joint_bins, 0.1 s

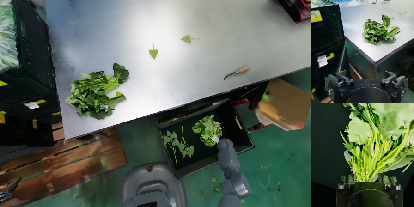R joints -49 55 8 25 -12 -15 -31, 240 -598 -477, 4 -17 -98, 54 -83 16, 58. L joints 117 -38 -108 -93 -35 25 76, 303 571 161, 70 -38 -61, -50 -87 -3, 101. Camera 300 -48 899, 27 -7 -96, -17 -99 2

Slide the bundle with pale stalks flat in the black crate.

130 129 131 125 131 125 129 49 128 128 128 128 128 128 128 255
